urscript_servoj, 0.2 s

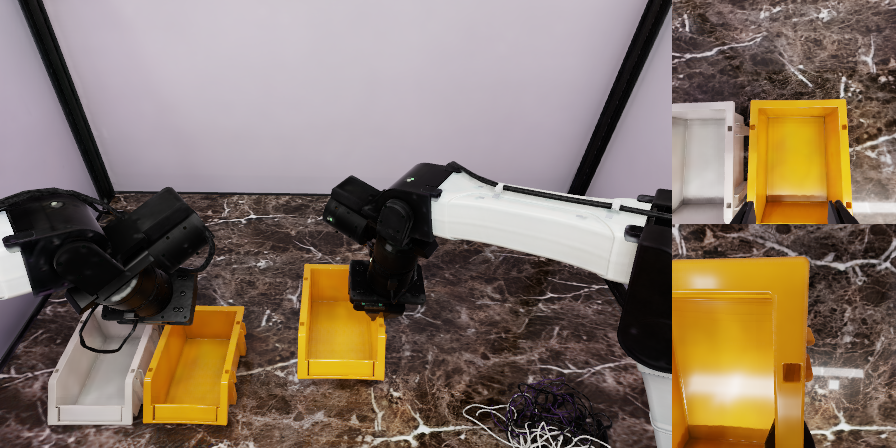R joints 58 119 107 -69 4 53, 269 -53 132, 15 9 -98, 2 -100 -9, 9. L joints -50 74 64 -60 -25 -46, 232 232 190, 52 3 -85, 1 -100 -2, 40. Camera -169 10 671, 77 0 -64, 1 -100 1
servoj([1.0112, 2.0745, 1.8610, -1.1996, 0.0778, 0.9172]) # right
rq_move(231) # right
servoj([-0.8808, 1.2834, 1.1131, -1.0405, -0.4374, -0.8039]) # left
rq_move(150) # left

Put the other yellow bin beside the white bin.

servoj([1.0888, 2.1783, 1.9770, -1.2304, 0.0956, 1.0124]) # right
rq_move(255) # right
servoj([-0.8482, 1.1662, 1.0759, -1.1514, -0.4096, -0.7571]) # left
rq_move(149) # left
